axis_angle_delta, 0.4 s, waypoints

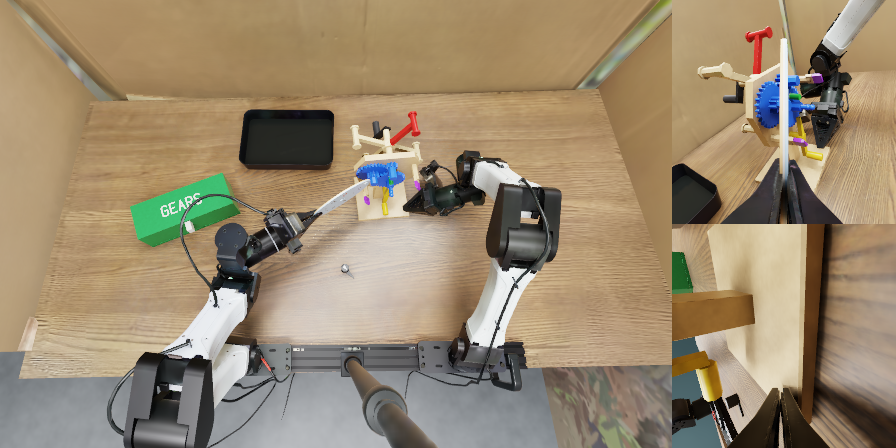R 377 -154 24, -3 81 -58, 3 -58 -81, 0. L 293 81 210, 53 -85 -4, -84 -51 -21, 4. Camera 33 34 893, 33 1 -94, -1 -100 -1

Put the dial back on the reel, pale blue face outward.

right position: -1.4 -0.3 -2.6; rotation: -0.78 0.51 0.36 5.7; gripper: 0.0
left position: 0.4 -6.7 -1.5; rotation: -0.23 0.34 -0.91 21.8; gripper: 0.0
